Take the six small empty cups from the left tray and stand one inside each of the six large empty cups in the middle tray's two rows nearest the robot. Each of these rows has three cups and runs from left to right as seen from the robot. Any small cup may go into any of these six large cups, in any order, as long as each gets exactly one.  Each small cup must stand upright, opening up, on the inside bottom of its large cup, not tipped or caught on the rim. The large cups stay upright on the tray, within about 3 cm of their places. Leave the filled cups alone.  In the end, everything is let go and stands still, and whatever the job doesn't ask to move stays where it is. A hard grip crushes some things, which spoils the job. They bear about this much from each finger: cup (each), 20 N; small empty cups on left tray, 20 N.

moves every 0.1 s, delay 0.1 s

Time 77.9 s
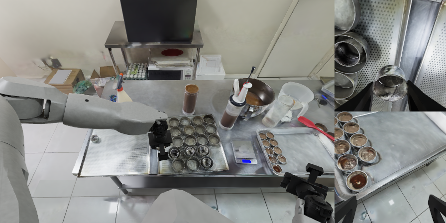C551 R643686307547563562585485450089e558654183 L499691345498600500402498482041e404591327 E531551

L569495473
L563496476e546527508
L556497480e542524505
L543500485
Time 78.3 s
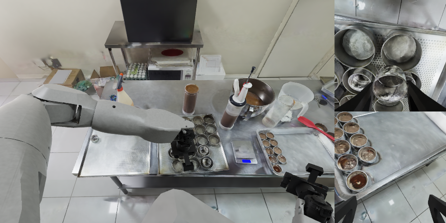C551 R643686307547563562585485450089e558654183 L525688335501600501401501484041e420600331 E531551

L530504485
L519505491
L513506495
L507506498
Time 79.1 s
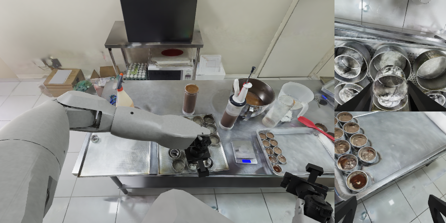C551 R643686307547563562585485450089e558654183 L534693331500600500401500484041e430606331 E531551

L501498500
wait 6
L500505500
L500512500
L499517499
L498519497
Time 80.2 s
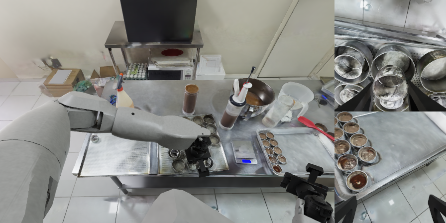C551 R643686307547563562585485450089e558654183 L534696332501600501401501483041e431607331 E531551

L499516497
L499513498
L499509499
L499506499
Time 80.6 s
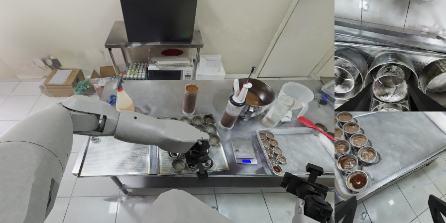C551 R643686307547563562585485450089e558654183 L534702331500600501401501483041e432609330 E531551

L499503499499500501514
L500500498499500500505
hold
L499500498
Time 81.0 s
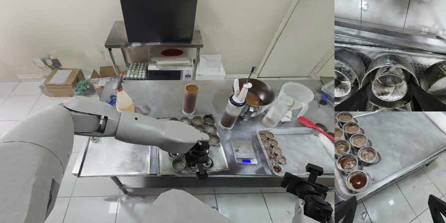C551 R643686307547563562585485450089e558654183 L534703332500600501401500483047e432610330 E531551

L498500499
hold
L499496499
L500493499
L500489500
L499485501
L493481503
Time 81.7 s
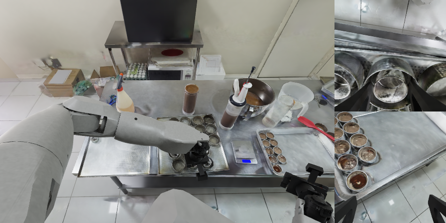C551 R643686307547563562585485450089e558654183 L533701330500600499401499484047e431609330 E531551

L488477507
L474477512501499500512
L462479516501499500512
L447487518501499501508
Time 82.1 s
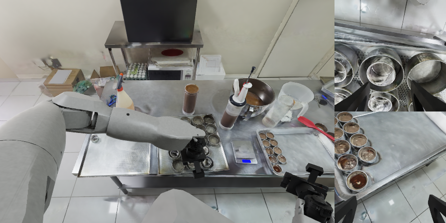C551 R643686307547563562585485450089e558654183 L526694332500600499401500484057e423604330 E531551

L460493515
L457495515
L473496509
L459497510
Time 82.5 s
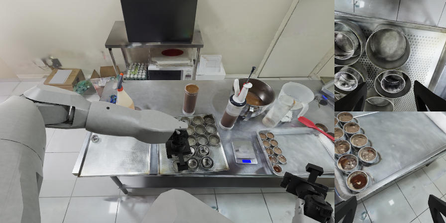C551 R643686307547563562585485450089e558654183 L511691338500600500401501484058e409596328 E531551

L444499514
L455498512
L448498515
L446498514
